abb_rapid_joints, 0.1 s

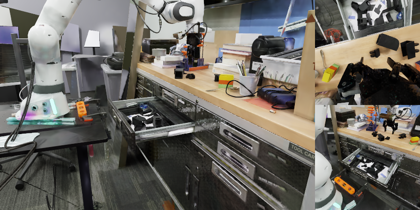R joints 5 32 -5 -84 2 116 10, 706 6 72, -2 -1 -100, 18 98 -2, 84. Camera 135 -1100 257, 30 90 -31, 95 -32 0
MoveAbsJ [4.6,32.4,-4.9,-83.6,1.6,116.4,9.8], vmax, fine, tool0;
g_MoveTo 83.6;

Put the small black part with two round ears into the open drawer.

MoveAbsJ [3.3,33.4,-3.0,-82.2,1.3,117.0,0.3], vmax, fine, tool0;
